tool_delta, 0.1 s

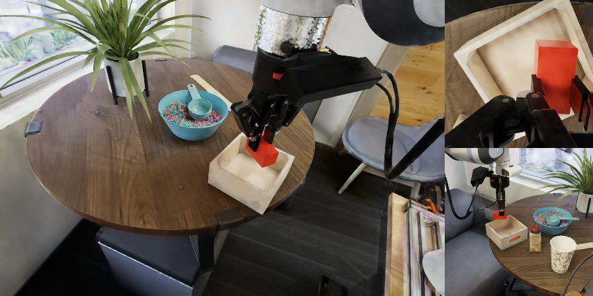R 99 273 333, 2 100 1, -88 2 -47, 27. Camera 399, 7 66 75, 99 -10 0

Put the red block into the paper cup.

R479473463498501501473
